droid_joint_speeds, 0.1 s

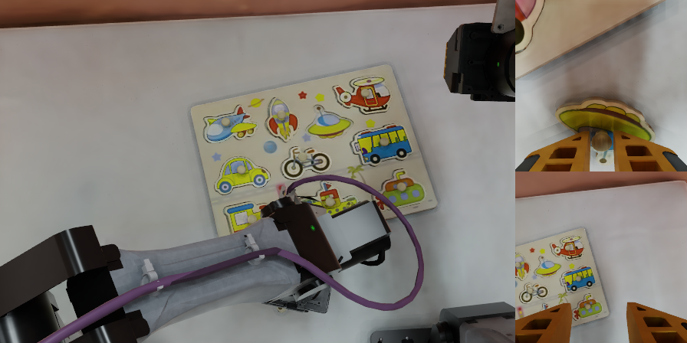R joints 3 70 81 -71 5 7, 276 -229 262, 50 -6 -87, -10 -99 1, 33. L joints -69 98 55 -48 0 -53, 97 -25 16, -1 1 -100, -28 -96 -1, 11. Camera -5 15 810, 31 -2 -95, -6 -100 0

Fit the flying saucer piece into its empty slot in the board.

[0.00, 0.00, 0.00, 0.00, 0.00, 0.00, 0.64, 0.01, -0.06, 0.09, -0.12, 0.00, 0.01, 0.94]
